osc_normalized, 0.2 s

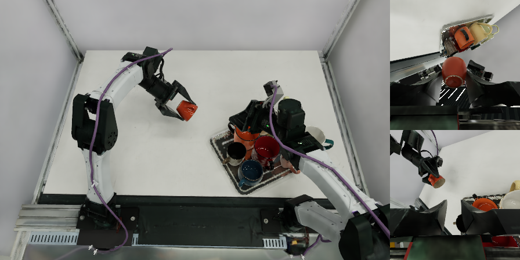R 285 -121 199, 70 65 -31, 42 -72 -56, 40. L 331 48 170, -19 -72 -67, 64 -61 47, 61. Camera -182 -6 940, 49 3 -87, 2 -100 -2

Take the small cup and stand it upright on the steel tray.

[-0.047, 0.042, 0.053, 0.098, -0.137, 0.056, 0.12, -0.013, -0.107, 0.069, -0.118, 0.093, 0.009, 0.57]
